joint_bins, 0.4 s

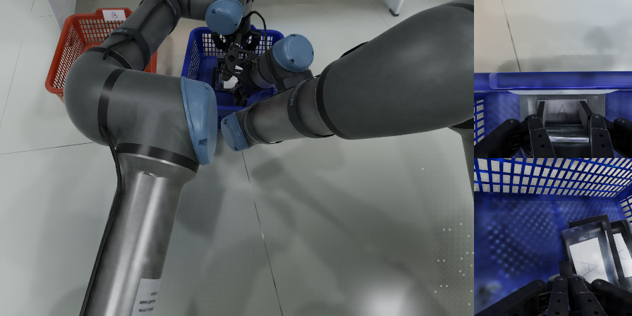R joints -61 -133 -98 -2 96 -49, 731 -16 24, 48 39 -79, 88 -27 40, 1. L joints -103 -157 -30 -71 92 -10, 878 -22 34, 20 -1 -98, -6 -100 -1, 44. Camera 0 -3 703, 60 -2 -80, -1 -100 2

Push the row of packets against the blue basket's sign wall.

128 128 128 128 128 128 0 128 132 124 123 127 128 129
